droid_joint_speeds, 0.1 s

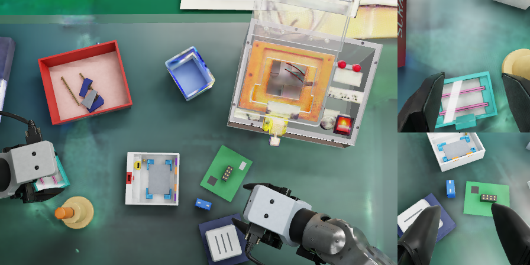R joints 4 -72 13 -46 39 34 25, 174 -93 92, 29 68 -67, 92 -40 -1, 49. L joints -41 84 -63 6 -38 1 -49, 229 205 51, 10 -53 -85, -97 -24 4, 54. Camera 169 -15 859, 15 -2 -99, -1 -100 1

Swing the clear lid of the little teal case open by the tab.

[0.00, 0.00, 0.00, 0.00, 0.00, 0.00, 0.00, 0.41, 0.94, 0.09, 0.31, 0.89, -0.61, -1.14, -0.25, 0.34]
